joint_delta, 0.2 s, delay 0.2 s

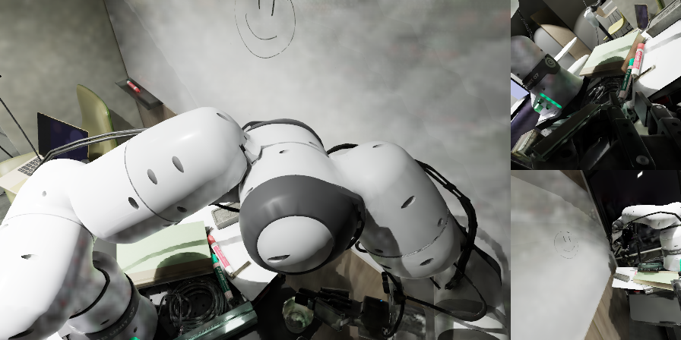R joints -37 60 -17 -84 25 58 45, 300 -229 120, -40 91 -12, 71 22 -67, 24. Camera 31 -362 757, 50 51 -70, 71 -70 0

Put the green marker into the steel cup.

R616247470159530778502501
